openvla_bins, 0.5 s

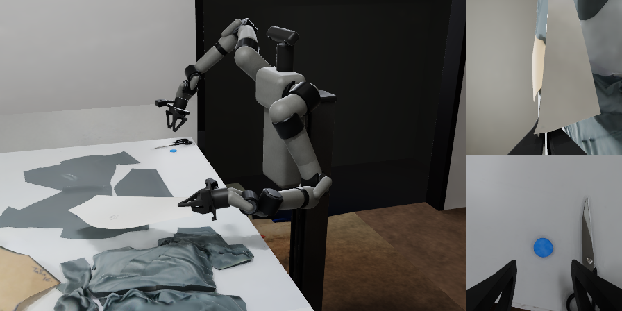R -264 -121 2359, -33 93 14, -50 -30 81, 50. L -145 141 1539, -98 17 0, 16 91 38, 1. Base. Camera 806, 0 -94 -34

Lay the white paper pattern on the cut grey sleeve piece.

128 128 128 128 128 128 142 111 114 175 129 151 135 0 128 128 128
